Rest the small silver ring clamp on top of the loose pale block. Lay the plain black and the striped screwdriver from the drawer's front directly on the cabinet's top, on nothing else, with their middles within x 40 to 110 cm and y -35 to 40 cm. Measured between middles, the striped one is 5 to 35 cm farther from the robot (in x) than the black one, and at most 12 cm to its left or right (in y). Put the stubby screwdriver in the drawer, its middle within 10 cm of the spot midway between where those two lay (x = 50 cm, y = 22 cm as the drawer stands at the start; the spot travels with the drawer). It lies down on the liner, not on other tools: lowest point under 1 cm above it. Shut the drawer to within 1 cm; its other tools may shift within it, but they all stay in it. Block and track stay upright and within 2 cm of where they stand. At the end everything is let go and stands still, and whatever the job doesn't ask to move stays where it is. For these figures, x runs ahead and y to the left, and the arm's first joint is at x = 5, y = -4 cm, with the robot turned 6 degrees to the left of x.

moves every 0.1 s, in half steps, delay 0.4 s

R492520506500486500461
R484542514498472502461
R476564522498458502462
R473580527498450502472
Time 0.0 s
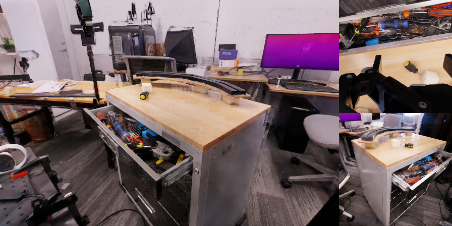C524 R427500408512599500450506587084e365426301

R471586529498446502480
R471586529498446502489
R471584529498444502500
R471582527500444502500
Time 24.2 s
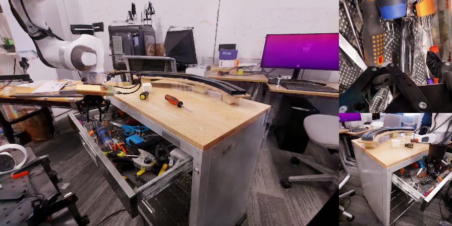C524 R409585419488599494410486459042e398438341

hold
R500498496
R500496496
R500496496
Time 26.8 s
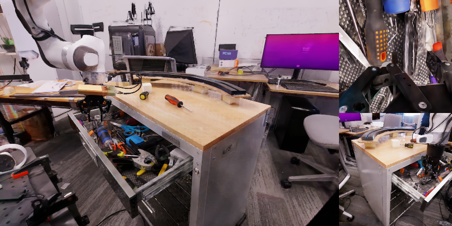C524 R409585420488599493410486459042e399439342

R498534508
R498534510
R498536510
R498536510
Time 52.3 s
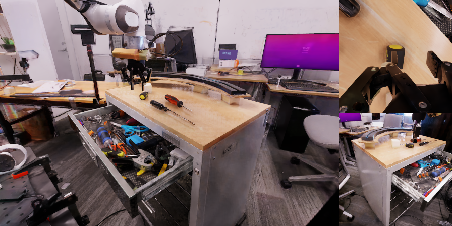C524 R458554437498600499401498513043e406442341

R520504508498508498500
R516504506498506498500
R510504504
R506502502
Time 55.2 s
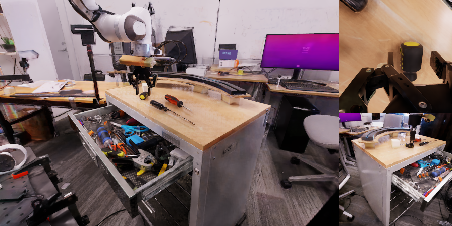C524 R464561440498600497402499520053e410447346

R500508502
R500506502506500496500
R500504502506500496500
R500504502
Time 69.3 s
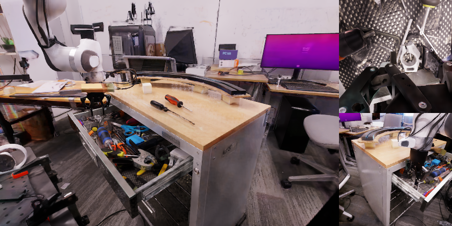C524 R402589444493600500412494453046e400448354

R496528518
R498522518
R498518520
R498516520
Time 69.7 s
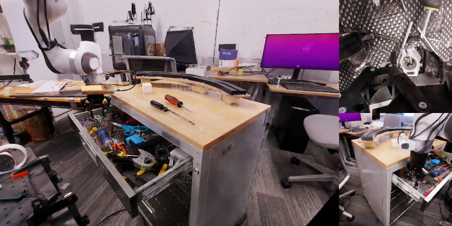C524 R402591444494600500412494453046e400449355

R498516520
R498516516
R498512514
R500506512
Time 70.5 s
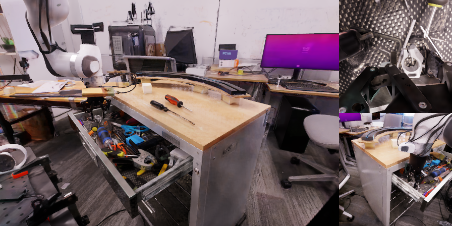C524 R402593445493600501412495452046e400451357

R500506500500500502460
R500506500500500502460
R500506500500500502460
R500506498500500502466
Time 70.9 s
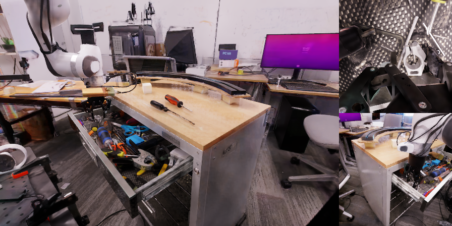C524 R402593446493600502412495452046e401451357

R498504494498498502474
R498506494498498502475
R498506494498498502475
R498506494498498502475
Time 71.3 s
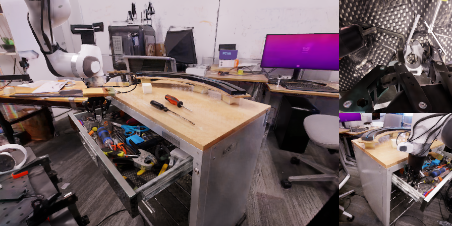C524 R402594447493600502412495453027e401452357

R498504494
R498504494
R498504494
R498504494
R500480494
R502456492
R504424492
R506394490
R510362484496502502490
R510342480496504502490
R516328478496506502490
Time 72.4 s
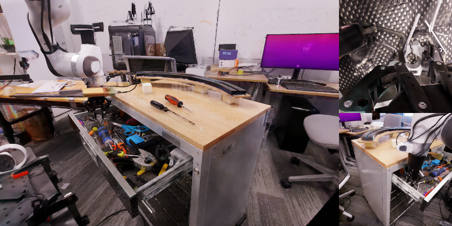C524 R402593447493600503412495453026e401452357

R520324476496508502490
R538334481494510502490
R554344487494512504490
R564378495496510506490
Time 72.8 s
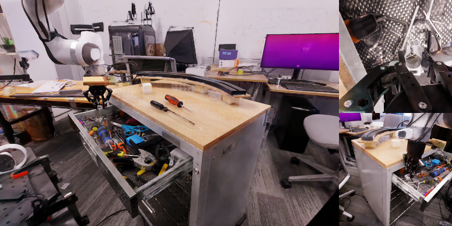C524 R405578450494600504410496456026e399446351

R570410501496508506490
R570434505496508506490
R544458501494504508490
R544472507494502508490
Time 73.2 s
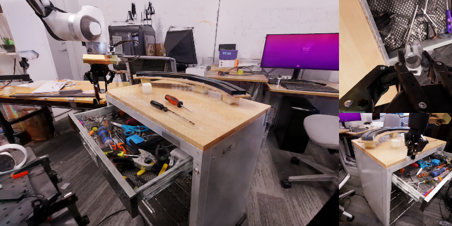C524 R413556451496600504407498462026e396439343

R550480513496502508490
R566482519496502508490
R552482513496500506490
R556484515496500506490
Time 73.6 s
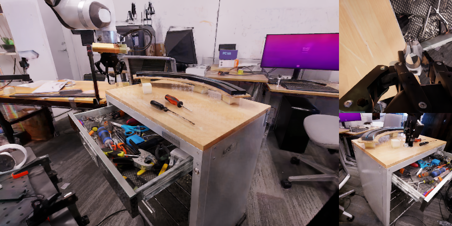C524 R425547453497600505405498469026e398439342

R562484517496500506490
R572482521494500504490
R556482515494498504490
R560484517496500504490
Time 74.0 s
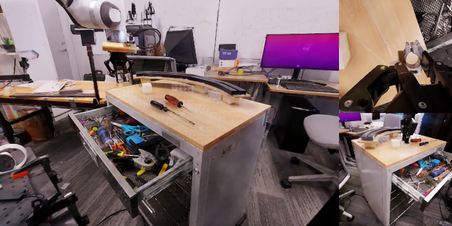C524 R435547457496600505404497473026e402443346

R564484519496500506490
R572482521496500506490
R556480515496498506490
R552486517498498504490
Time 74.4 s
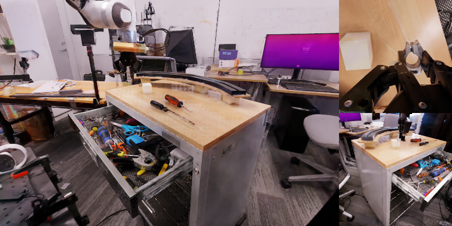C524 R445547460496600505403497476026e407448350

R544488515498498504490
R540490513496498504490
R536488509496498506490
R524486506496498506490
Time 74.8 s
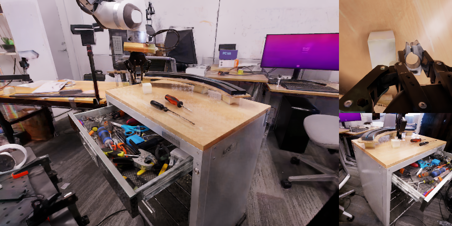C524 R456548464496600505402497479026e411454354

R514490502498496504490
R506492498498494504490
R500494494496494504490
R500494494496494504490
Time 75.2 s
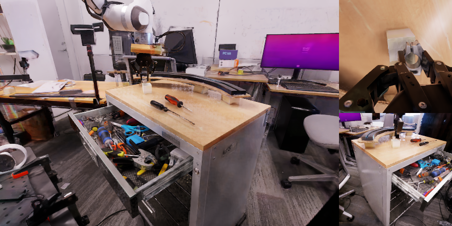C524 R462549466496600505402497482026e414459357

R500496494498494504490
R500496492498494504490
R498496490496492504490
R496496490496492504490
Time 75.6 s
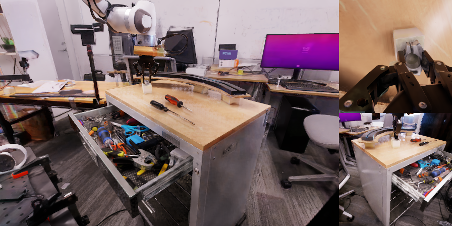C524 R465552468495600505402496483026e416463358

R496496490496492504490
R494496490496494504490
R492496488496494504490
R492496488496494504490
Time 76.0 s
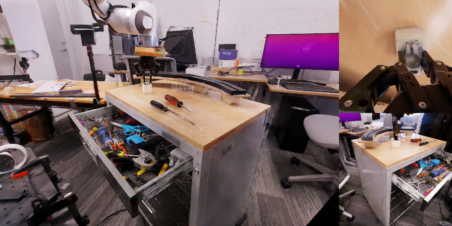C524 R465552468495600505402496483026e416464359

R492496488496494504490
R494496490498496504490
R496496494
R496496496
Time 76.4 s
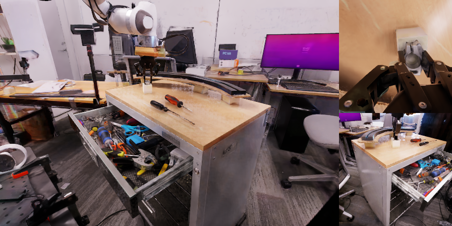C524 R466552468495600505402496482026e416464359

R496496496
R496496498
R496496498
R496496498
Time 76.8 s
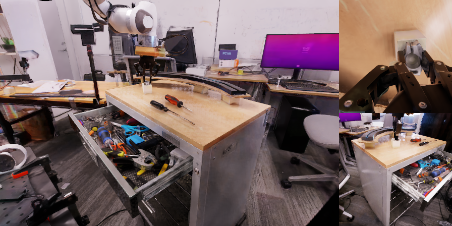C524 R465552467495600504402495480026e416464359

R498496498
R498496498
R498496500
R498496500
R498496500
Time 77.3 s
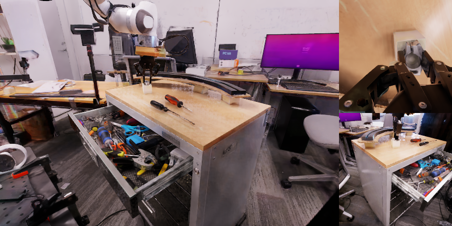C524 R465552467494600504402494480026e416464359

R498496500500500500521
R498496500500500500521
R498496500500500498521
R500496500500500498514
R500496498500500498506
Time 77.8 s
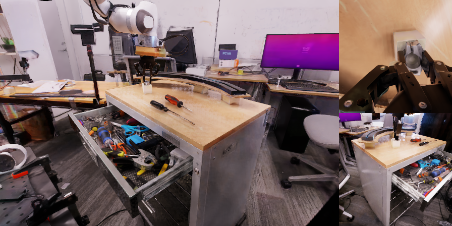C524 R465552467493600504402494480026e417464359

hold
hold
hold
hold
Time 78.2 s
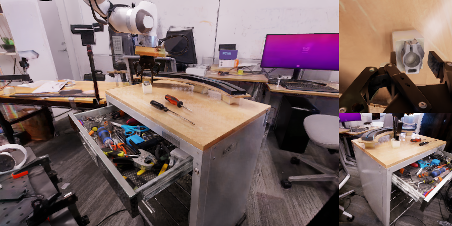C524 R465552467493600504402494480047e417464359

hold
hold
hold
R500482498
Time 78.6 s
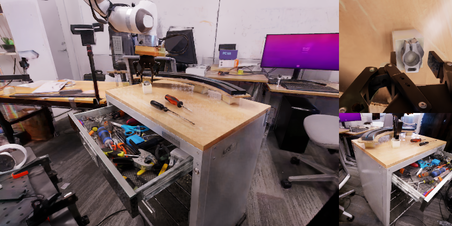C524 R464551467493600504402494480047e416464359

R496462496
R472464481500510498500
R445476461500518498500
R447488463500518500500
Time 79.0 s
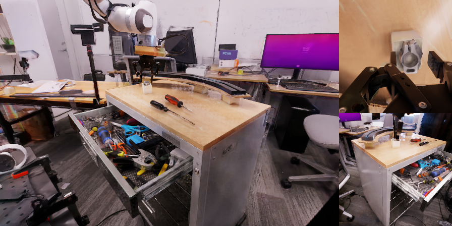C524 R464551467493600504402494480047e416463358

R435502459502520500500
R429510455502524500500
R421518450504528500500
R435514459504522500500
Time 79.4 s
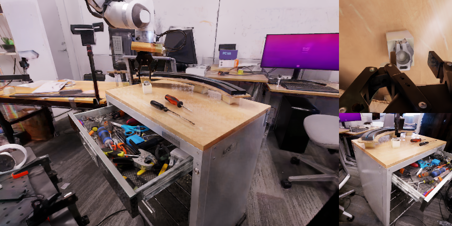C524 R461547464495600503402495483047e414458356

R433510457504522500500
R429508457504524500500
R419510456506528500500
R435506467506522500500
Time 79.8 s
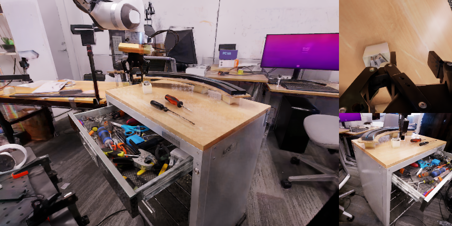C524 R452549458496600503400496493047e409450351

R431506465506524500500
R429504465506526500500
R421508462506528498500
R435502473506522498500
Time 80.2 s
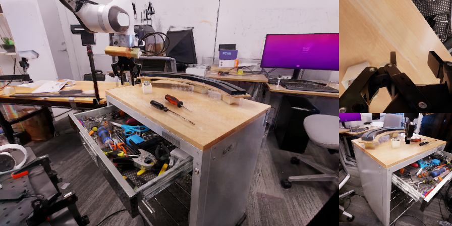C524 R442552451497600503400496503047e404443345

R433502471506522498500
R431502471508524500500
R423504468508528500500
R438500477506522500500
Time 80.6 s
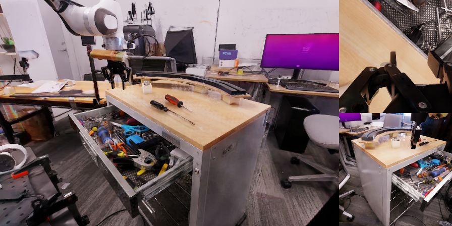C524 R434554445497600503401497512047e399439341

R433500475506524500500
R429500475508524500500
R421504472508528500500
R438500481508522500500
